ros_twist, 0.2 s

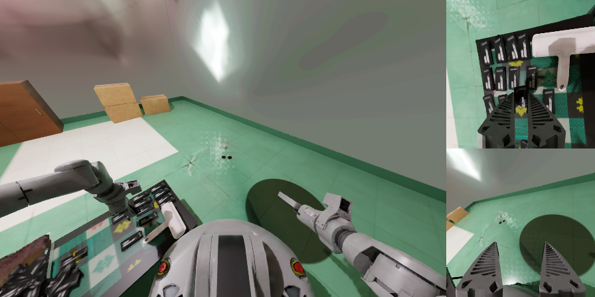R 343 -278 223, 78 -1 -62, -32 -86 -39, 119. L 368 496 89, 13 7 -99, -78 -60 -15, 33. Base. Camera 40 28 733, 81 0 -59, 0 -100 0

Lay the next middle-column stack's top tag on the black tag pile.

right_twist: {linear: {x: 0.000, y: 0.000, z: 0.000}, angular: {x: 0.00, y: 0.00, z: 0.00}}
right_gripper: {position: 0.119}
left_twist: {linear: {x: -0.137, y: 0.046, z: -0.006}, angular: {x: -0.01, y: 0.00, z: -0.01}}
left_gripper: {position: 0.029}
cmd_vel: {linear: {x: 0.000, y: 0.000}, angular: {z: 0.00}}
